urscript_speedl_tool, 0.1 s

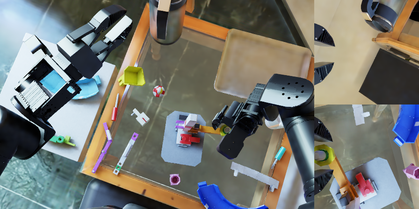R 200 1000 114, -13 98 -15, -83 -3 55, 49. L -70 657 309, 71 -1 71, -29 -92 27, 29. Camera 1086, 0 98 19, 100 0 0

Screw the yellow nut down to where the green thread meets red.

speedl(in_tool([-0.014, 0.009, -0.020, 0.10, -0.02, -0.21]), a=5) # right
rq_move(234) # right
speedl(in_tool([0.000, 0.000, 0.000, 0.00, 0.00, 0.00]), a=5) # left
rq_move(175) # left
